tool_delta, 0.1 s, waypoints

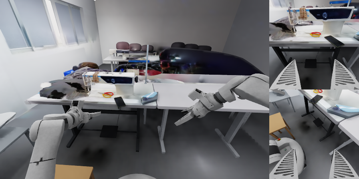R 287 473 521, -46 82 34, 60 0 80, 119. L -304 498 595, 3 53 85, 100 0 -4, 119. Base. Camera 581, 0 46 89, 100 0 0

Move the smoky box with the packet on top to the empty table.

R500500500500500500500 L500500500500500500500 B528488512
